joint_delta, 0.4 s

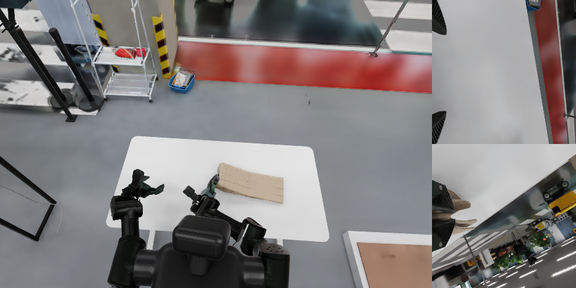R joints -36 -1 70 -70 -21 51 -68, 562 -24 65, 94 -28 -20, 2 -53 85, 10. L joints -2 10 16 -108 -16 46 -54, 510 299 74, 71 -38 -59, -43 -90 7, 96. Camera -124 -39 1370, 57 2 -82, 6 -100 2

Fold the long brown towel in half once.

R499499501497500497500496
